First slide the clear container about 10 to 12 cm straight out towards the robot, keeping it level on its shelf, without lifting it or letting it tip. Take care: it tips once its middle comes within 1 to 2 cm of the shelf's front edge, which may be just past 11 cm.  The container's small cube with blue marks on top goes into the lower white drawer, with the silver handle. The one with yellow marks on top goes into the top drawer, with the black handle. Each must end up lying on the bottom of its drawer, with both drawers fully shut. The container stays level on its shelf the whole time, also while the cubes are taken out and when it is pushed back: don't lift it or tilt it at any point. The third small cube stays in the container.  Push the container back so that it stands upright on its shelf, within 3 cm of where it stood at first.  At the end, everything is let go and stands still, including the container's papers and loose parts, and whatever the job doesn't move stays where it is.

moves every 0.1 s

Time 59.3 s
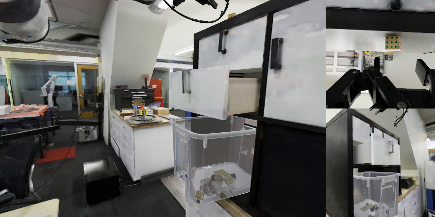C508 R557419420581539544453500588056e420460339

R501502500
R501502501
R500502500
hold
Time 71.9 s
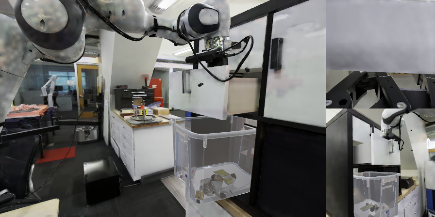C508 R550516399508600505453500588042e437471346

R499500498
R499478498501500497500
R499456498502500495500
R498437497504500492500
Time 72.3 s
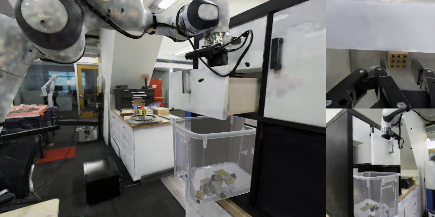C508 R551510399511599506453500588042e437471346

R496427496505500490500
R494425495506500488500
R492426494507500487500
R481435488508500484500
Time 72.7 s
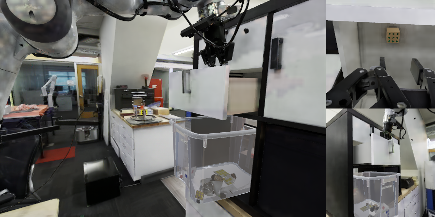C508 R550490399521597512453500588042e434468344

R472442483510500481500
R460465478509499482500
R447487474508499485500
R441505472507498488500
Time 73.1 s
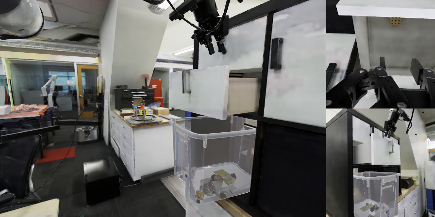C508 R544471394541589520454501589042e416457332

R439521472507498488500
R438529473508498487500
R441531477508498487500
R449541482508498485500
